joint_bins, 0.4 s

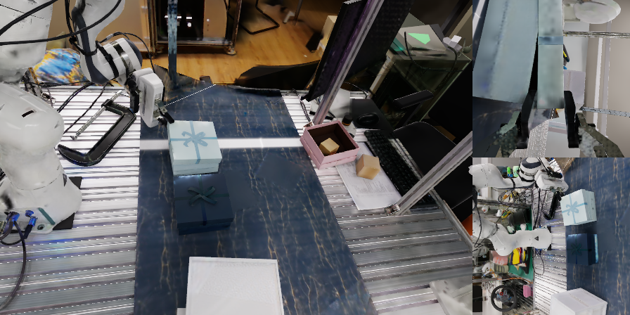R joints 55 32 11 -129 -59 84 119, 323 214 101, 54 -83 -17, 14 -12 98, 28. Camera 317 -508 773, 22 63 -74, 97 -17 15

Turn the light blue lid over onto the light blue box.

128 127 128 128 129 127 126 134
